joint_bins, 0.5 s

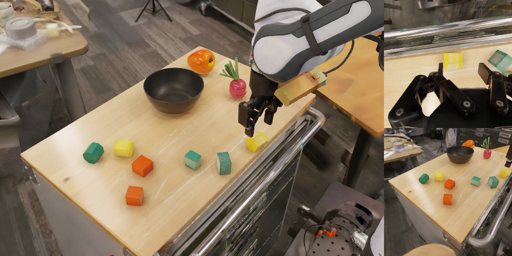R joints -3 -20 -12 -155 -3 135 -4, 375 -94 75, 0 3 -100, 14 99 3, 67. Camera 56 544 686, 48 -58 -66, -77 -64 0

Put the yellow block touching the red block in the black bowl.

129 129 128 129 127 127 128 194
